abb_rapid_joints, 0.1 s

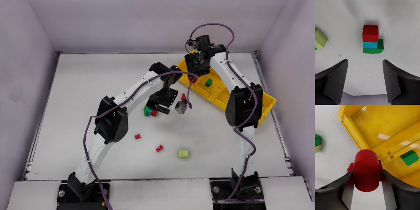R joints 14 129 119 -51 -3 0, 508 -168 116, 46 18 -87, 26 -96 -6, 42. L joints -43 137 131 -81 0 72, 367 16 94, 5 -3 -100, -90 42 -6, 61. Camera -149 25 952, 51 -2 -86, -2 -100 1
T_ROB_R: MoveAbsJ [13.6,129.2,119.1,-50.9,-3.5,0.4], vmax, fine, tool0;
T_ROB_R: g_MoveTo 42.3;
T_ROB_L: MoveAbsJ [-43.2,136.5,130.7,-80.6,-0.5,72.5], vmax, fine, tool0;
T_ROB_L: g_MoveTo 61.4;

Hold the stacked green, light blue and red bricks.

T_ROB_R: MoveAbsJ [10.3,131.3,123.4,-42.3,-11.8,-19.0], vmax, fine, tool0;
T_ROB_R: g_MoveTo 0.0;
T_ROB_L: MoveAbsJ [-42.5,138.8,129.9,-81.3,-0.2,73.4], vmax, fine, tool0;
T_ROB_L: g_MoveTo 60.4;
